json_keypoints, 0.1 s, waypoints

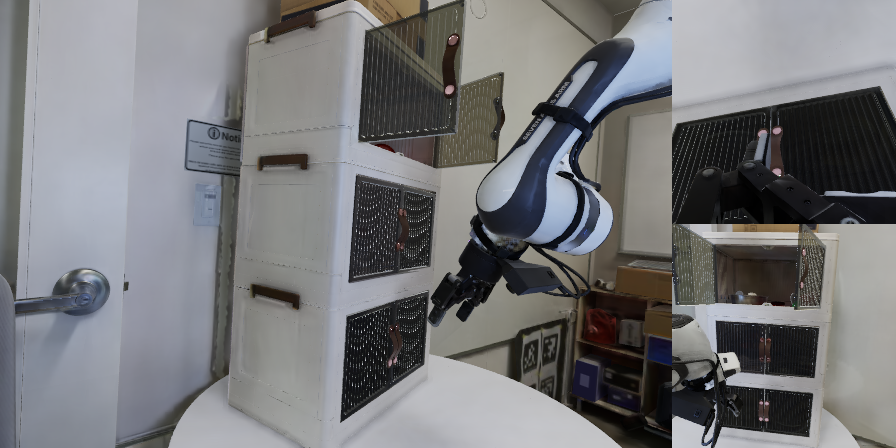R 593 4 256, 46 5 -89, -8 100 2, 88. Camera 154 571 440, 82 -57 -2, -57 -82 6
{"arm": {"points": [538.3, -2.8, 362.5, 597.5, -50.0, 255.0, 589.0, 57.4, 257.2]}}

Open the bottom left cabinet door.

{"arm": {"points": [569.8, -26.3, 356.1, 636.0, -72.3, 252.2, 625.3, 35.0, 253.8]}}
